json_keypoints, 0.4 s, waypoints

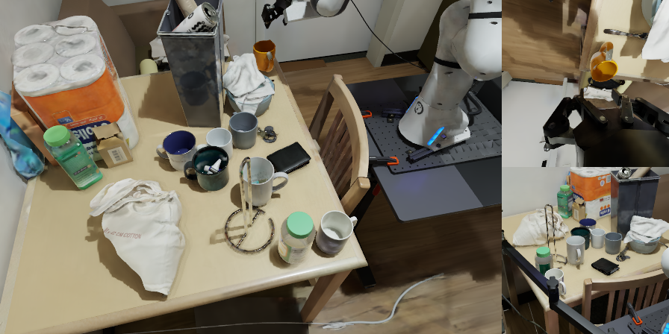R 399 -439 173, 17 -41 -89, 97 23 8, 68. Camera 692 619 802, -11 -58 -81, -98 19 -1
{"arm": {"points": [378.2, -389.1, 280.4, 356.7, -448.8, 169.5, 441.7, -428.6, 176.9]}}

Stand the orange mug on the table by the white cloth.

{"arm": {"points": [372.3, -382.1, 282.3, 341.6, -444.2, 170.5, 445.7, -418.6, 179.4]}}
